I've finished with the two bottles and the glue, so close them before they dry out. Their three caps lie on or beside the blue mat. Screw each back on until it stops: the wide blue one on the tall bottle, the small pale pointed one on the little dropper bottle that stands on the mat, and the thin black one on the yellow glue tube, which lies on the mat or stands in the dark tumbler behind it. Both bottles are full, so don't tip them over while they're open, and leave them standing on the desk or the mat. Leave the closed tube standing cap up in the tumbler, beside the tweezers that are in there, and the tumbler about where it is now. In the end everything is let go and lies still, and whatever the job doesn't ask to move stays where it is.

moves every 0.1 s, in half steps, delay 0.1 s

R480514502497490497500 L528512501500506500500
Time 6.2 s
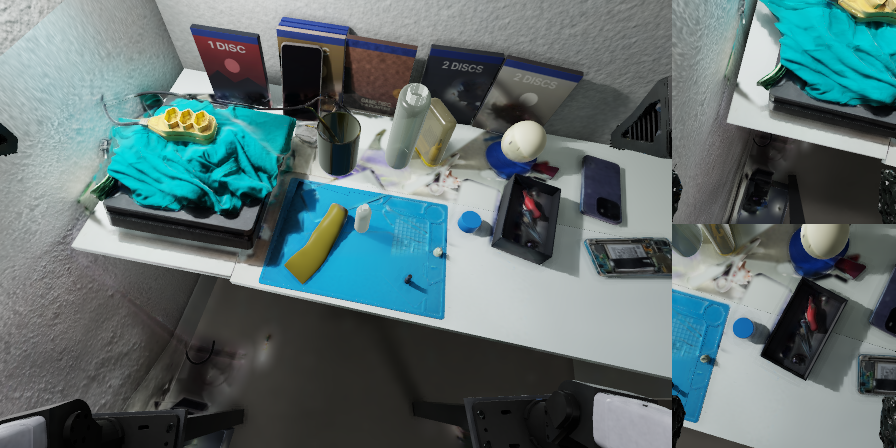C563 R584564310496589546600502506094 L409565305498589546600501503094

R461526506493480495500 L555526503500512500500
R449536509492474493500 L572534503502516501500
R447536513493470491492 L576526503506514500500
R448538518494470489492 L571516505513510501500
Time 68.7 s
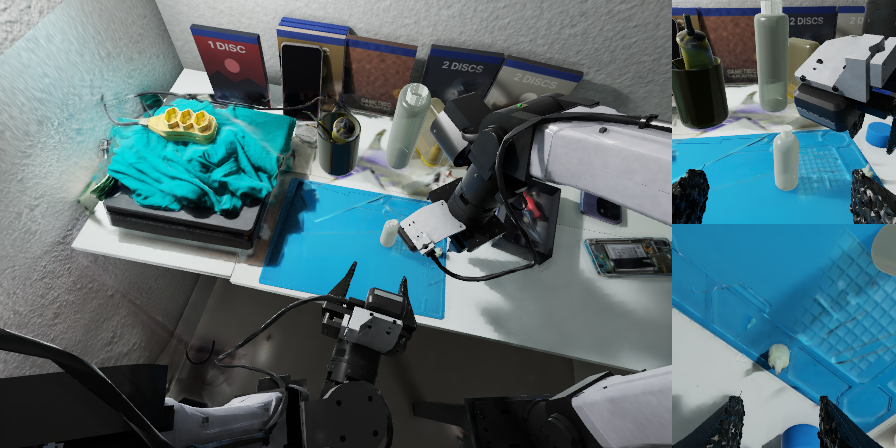C563 R548625308500600500453500588038 L517609289530506595595502470069

hold
R500518500
R502532501
R501532503
R497532514
R493532523507500503500
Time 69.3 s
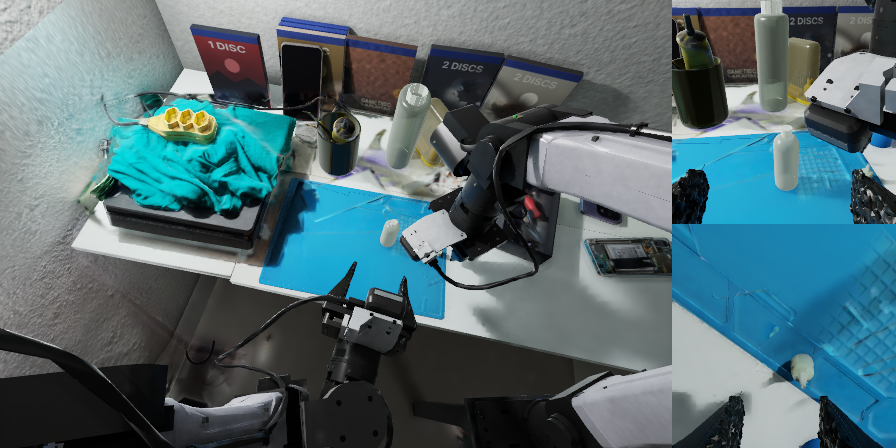C563 R549628305502600497453504588038 L517609289530506595595502470069

R492534525507500503500
R492532525506500502500
R493530523507500503500
R493528523507500503500
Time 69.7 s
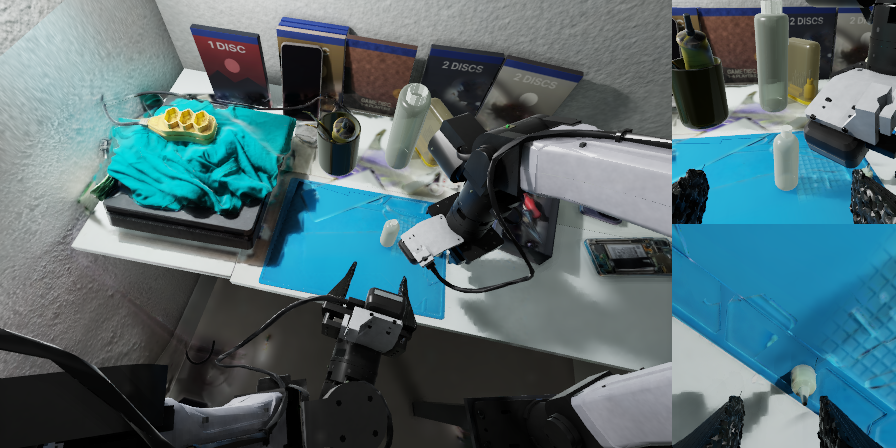C563 R549631305502600497453503588038 L517609289530506595595502470069

R494528521507500503500
R493528523506500502500
R493524523506500502500
R494518521506500502500
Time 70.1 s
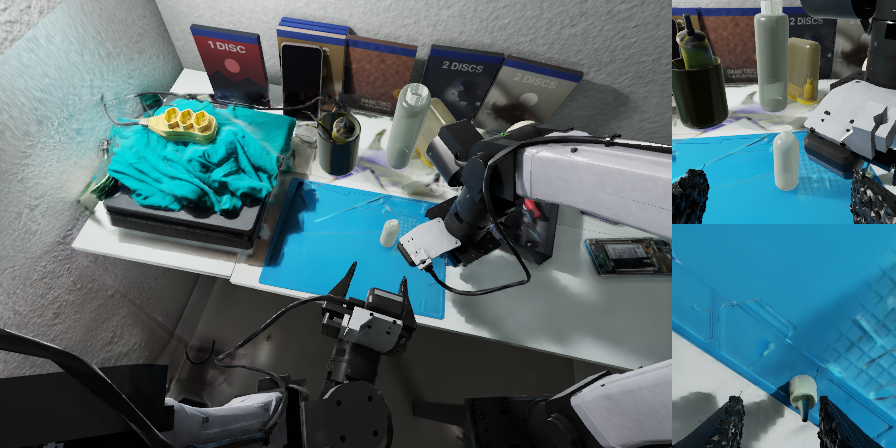C563 R549634305502600497453503588038 L517609289530506595595502470069

R494514521506500502500
R492512519506500502500
R492512519506500502493
R493512517506500502493
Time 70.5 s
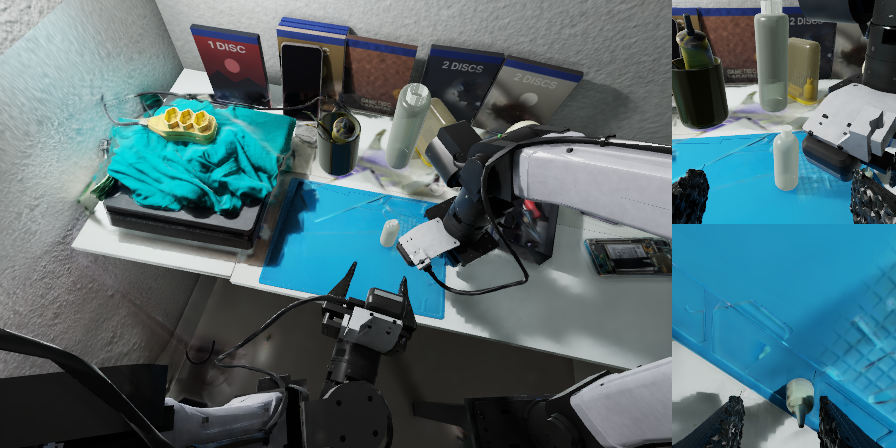C563 R549634306502600498453503588036 L517609289530506595595502470069

R494510515504500502487
R496506509504500502487
R497502507502500501487
R498500504502500501488
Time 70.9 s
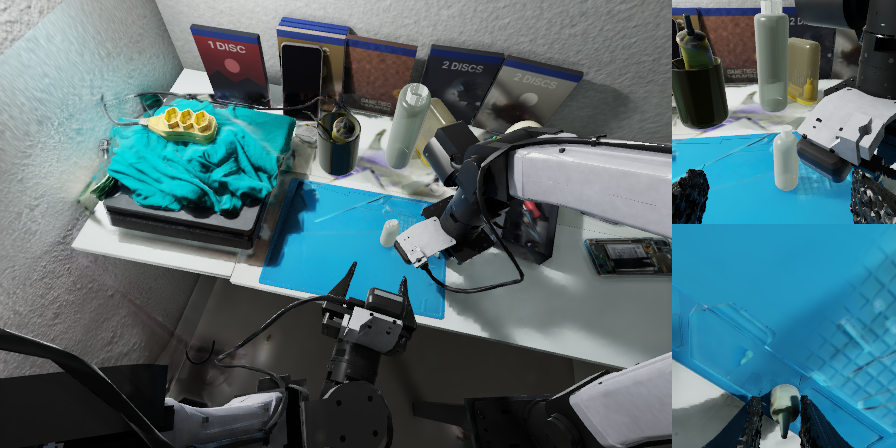C563 R548636308501600499453501588019 L517609289530506595595502470069

R499498502500500500490
R500498500500500500492
R500498500500500500495
R500498500500500500495
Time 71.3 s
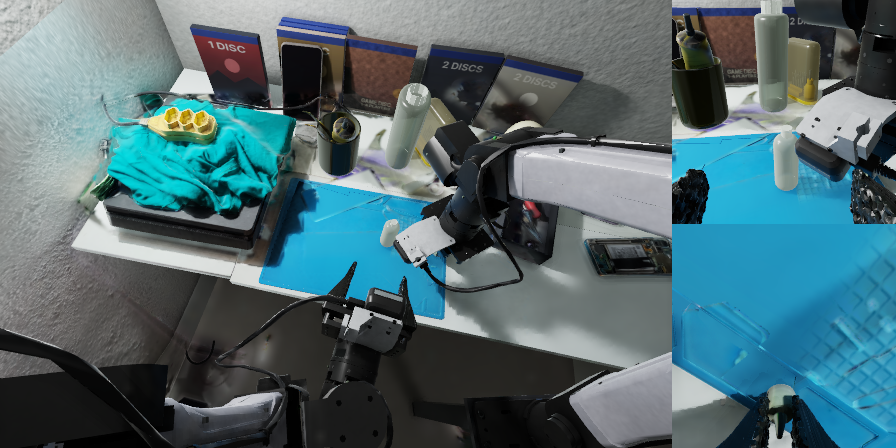C563 R548636308501600500453500588013 L517609289530506595595502470069

R501498498
R501498498
R500498500
hold
R498470499500502500490
R496440498500504500490
R496422498500506500490
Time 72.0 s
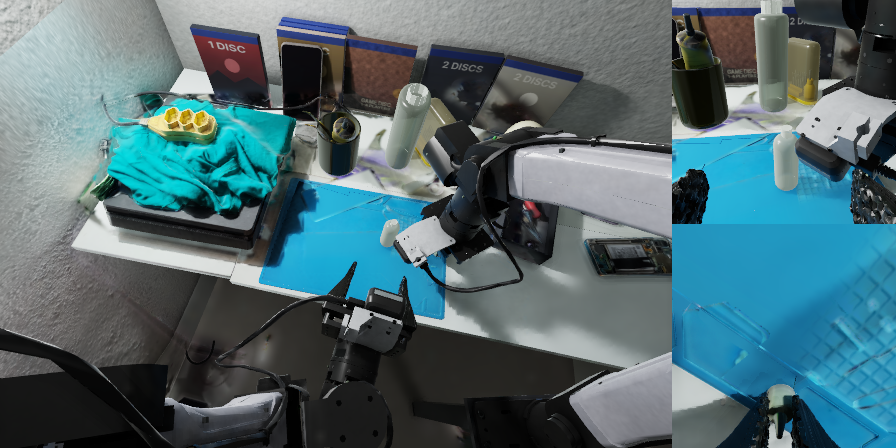C563 R548635308501600499453501588013 L517609289530506595595502470069

R488402497502516501490 L507516516500500500493
R485392490500526500490 L514532529500500500493
R485402483498530499490 L515538536500500500495
R483402478498532499490 L515538543500500500495
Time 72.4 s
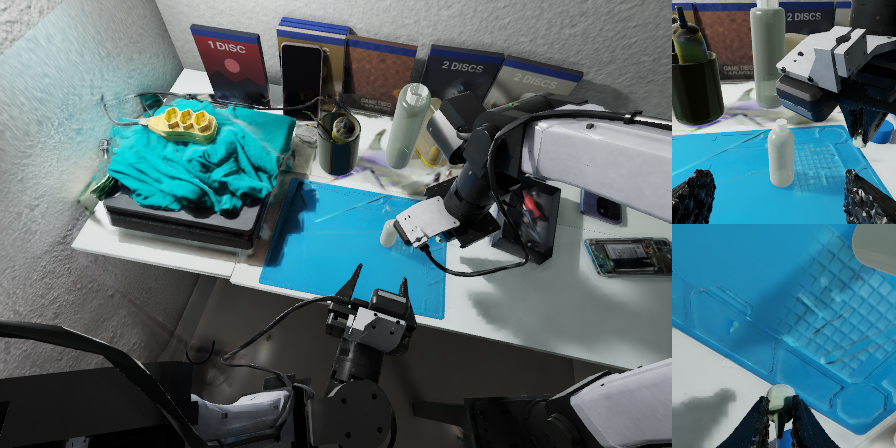C563 R546624311500600501459499591013 L518613290530506595595503470063

R485408472496532498490 L512528544
R485410474496532498490 L516524541
R490424477499526497490 L511516531
R497446475499518497490 L508514527
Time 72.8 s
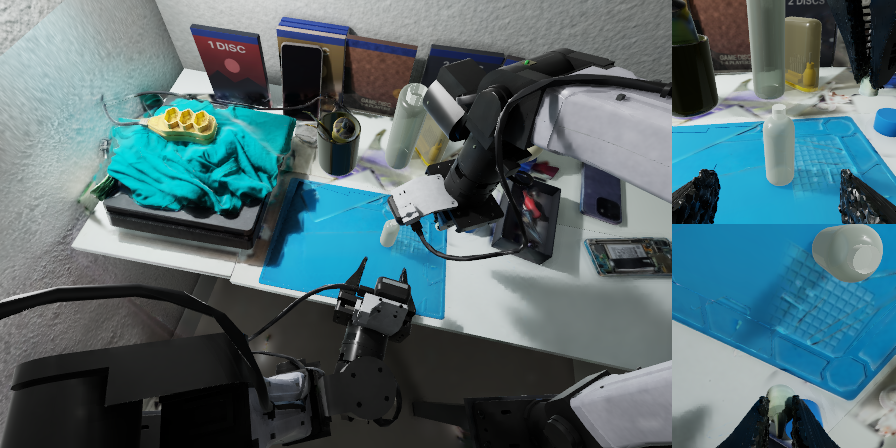C563 R543613310500600500473500596013 L521619296529507595595502470058

R503464477499512497490 L506512528
R503470482501508498490 L505516530
R501470487 L503516529
R499470491 L503514525
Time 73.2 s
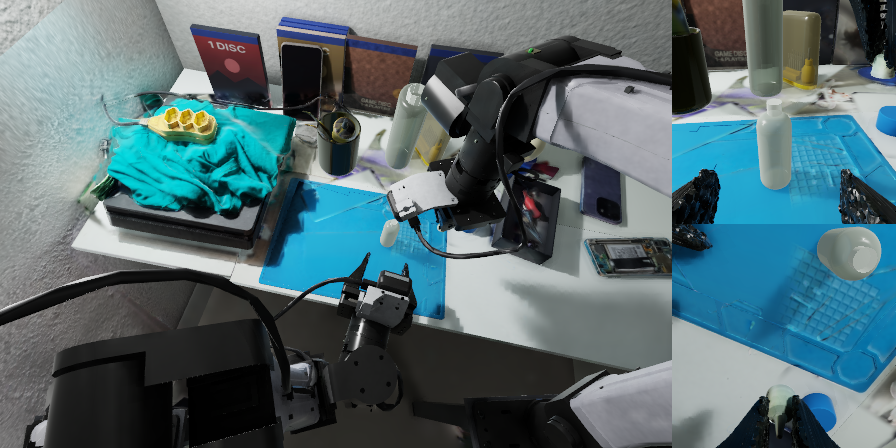C563 R543612309501600498477503597013 L522622298530507595595502470058

R499470491 L501506518
R500472496 L501506520
R501482498 L500508522
R503492499 L501510524
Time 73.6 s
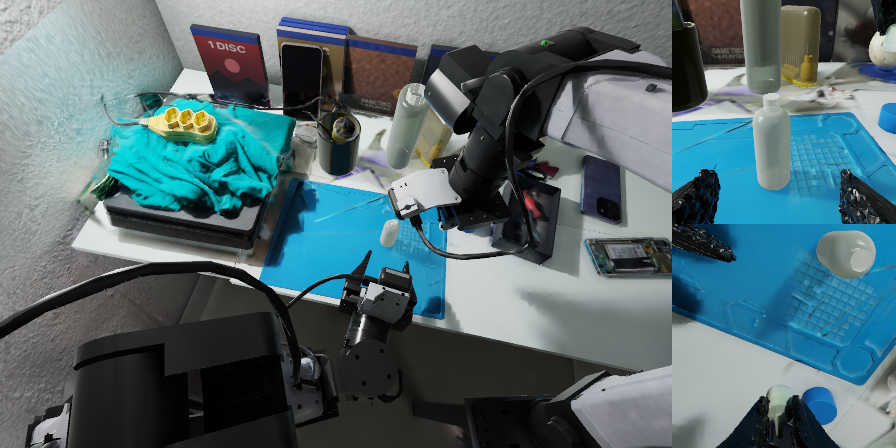C563 R543608308500600500478501598013 L523623300530507595595501470058

L499510523
L499506519
L498502514
L497500512
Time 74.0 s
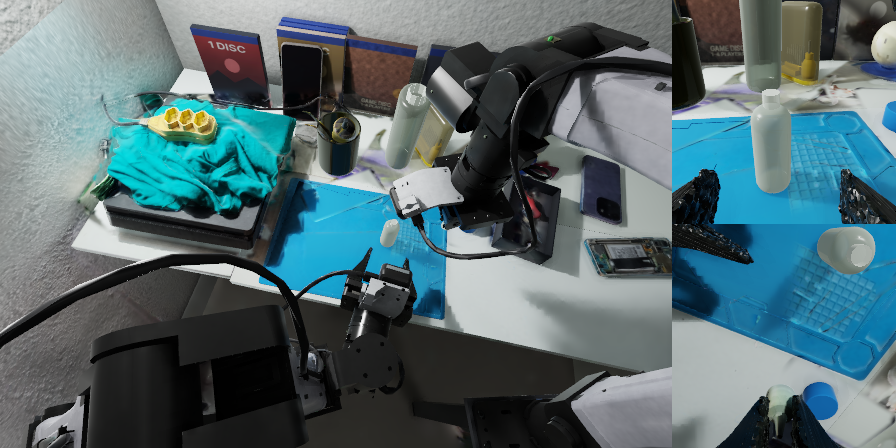C563 R543608307501600500478501598013 L523625301530507595595502470058

L495500511
L495500511
L495502511
L496502509
L498502506
hold
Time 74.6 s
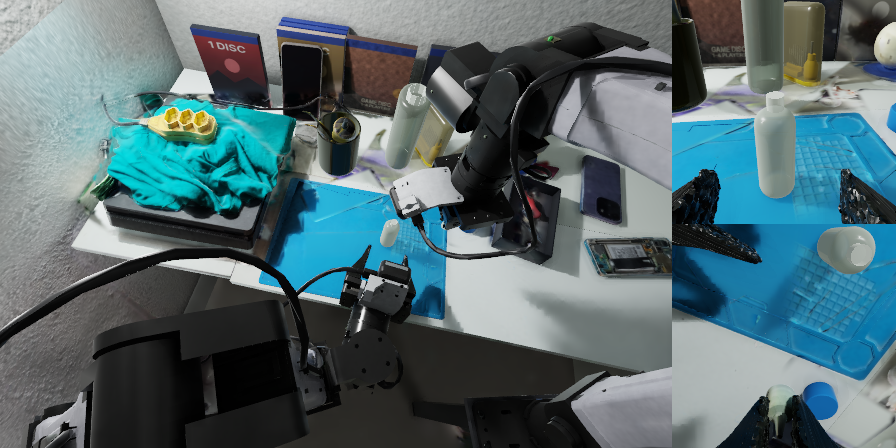C563 R543608307501600500478501598013 L523625303530507595595502470058

hold
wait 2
L502506516
L507512531
L510516545
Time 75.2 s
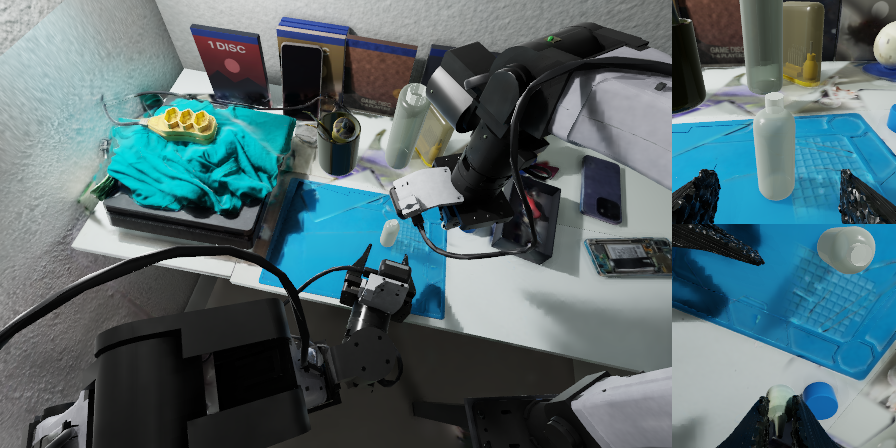C563 R543608307501600500478501598013 L523625304530506595595502470058

L511518548
L512514535
L511510522
L510508513
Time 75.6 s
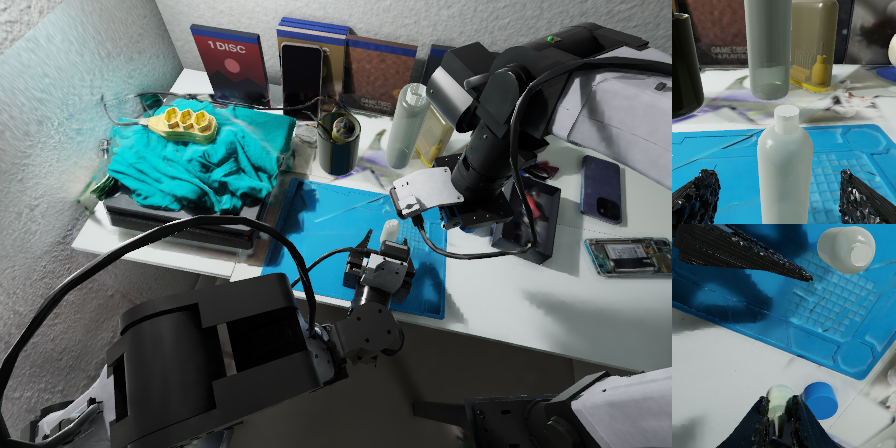C563 R543608307501600500478501598013 L524627312529505596596501471058

L511508511
L507510509
L505512504
L502514501498502506494
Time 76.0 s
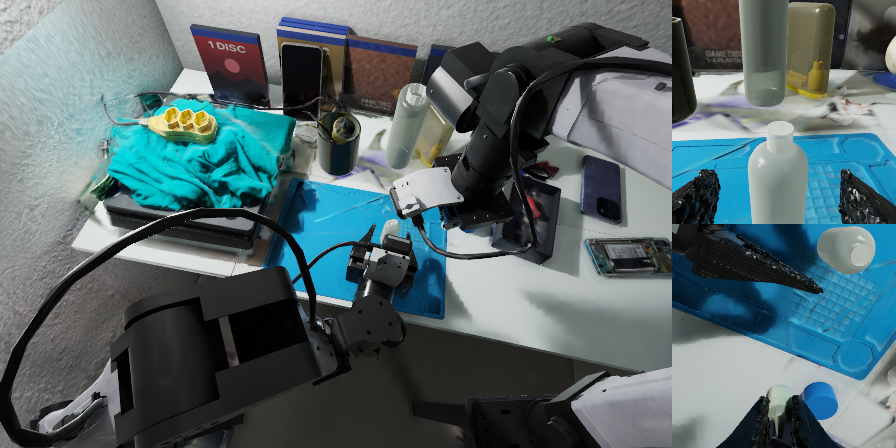C563 R543608307501600500478501598013 L526626314530504595595499470058

L503514499498502506494
L501514498498500506488
L500510500498500506488
L500508500498500506488
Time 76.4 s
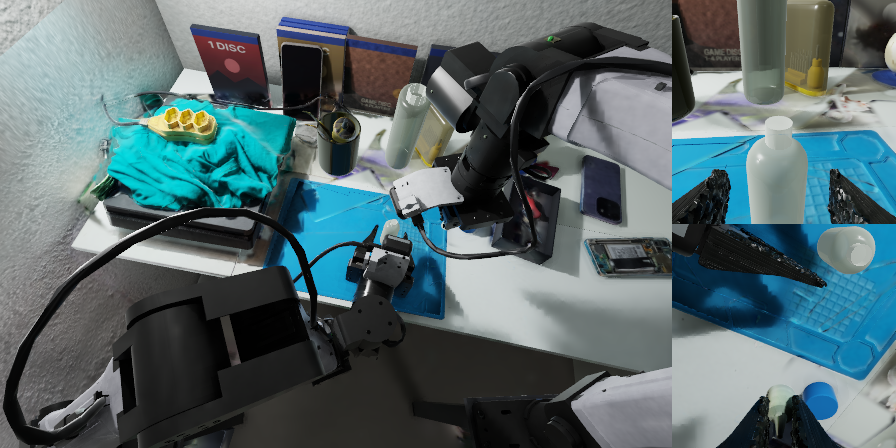C563 R543608307501600500478501598013 L526627313530505595595500470043

L500508500498500504488
L500506500498500504488
L500502500499500502488
L500502500499500502488
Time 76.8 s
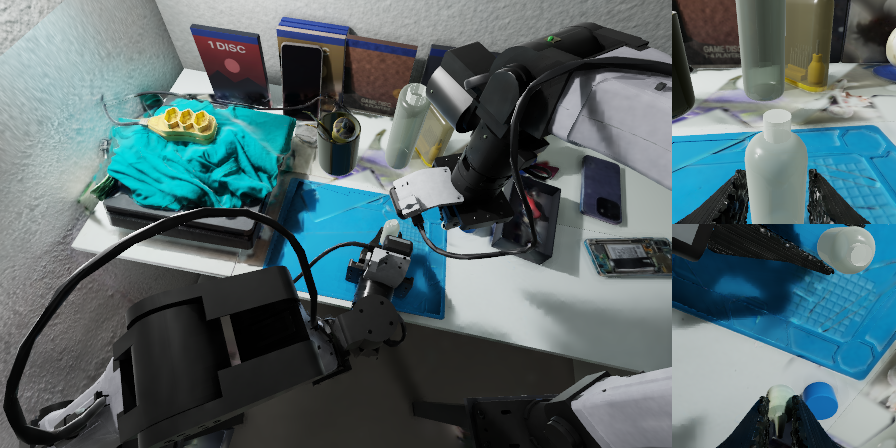C563 R543608307501600500478501598013 L526628313530506595595502470027

L500500500500500500488
L500500500500500500494
L500500500500500500494
L500500500500500500494
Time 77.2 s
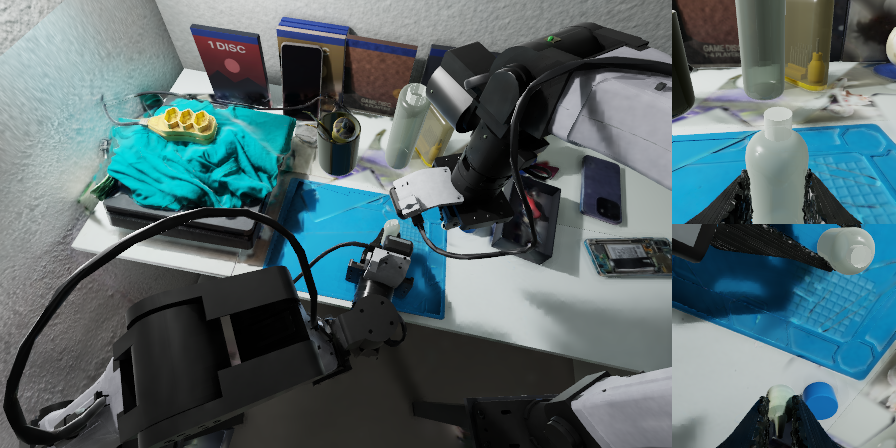C563 R543608307501600500478501598013 L526628313530506595595502470025

L500500500500500500504
L505490498
L509480495
L523478490
L535476482
L548476476
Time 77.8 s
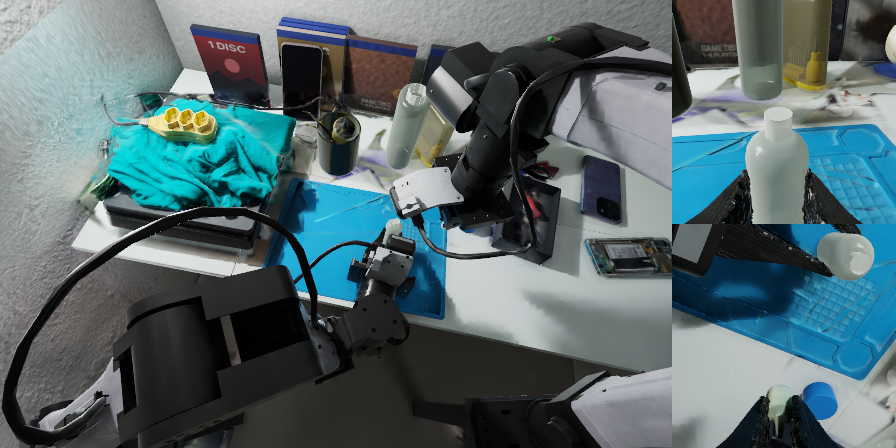C563 R543608307501600500478500598013 L527628314530507595595503469025

L553476470
L539482473
L526494478
L518504483498494499500
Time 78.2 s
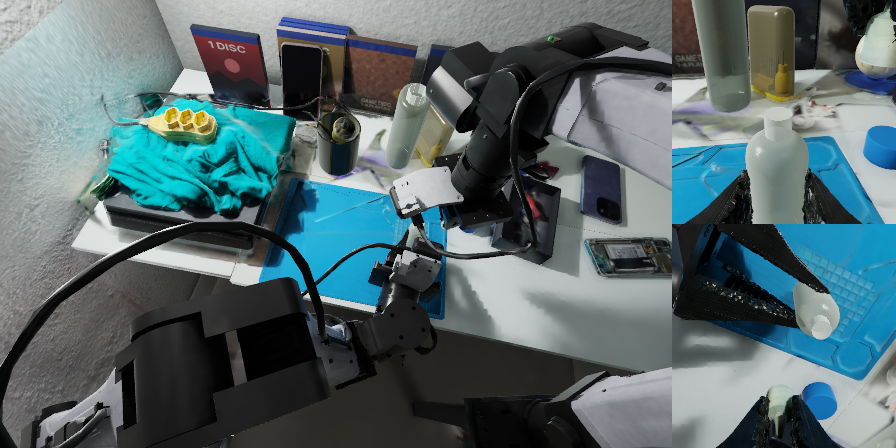C563 R543608307501600500478500598013 L536624311533506594594502467025

L519504484498494499500
L519504480
L513500484499494497500
L503502486499494497500
